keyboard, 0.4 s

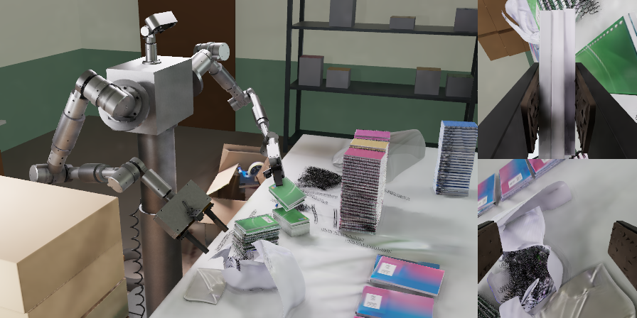R -69 722 1332, 73 63 -27, -60 40 -70, 78. L 152 784 1854, 5 35 -94, 22 91 35, 18. Camera 922, 0 34 94, 100 0 0

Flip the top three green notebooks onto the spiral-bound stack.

R> x1 L> a2 r26 s10 i12 e12 l30 x18
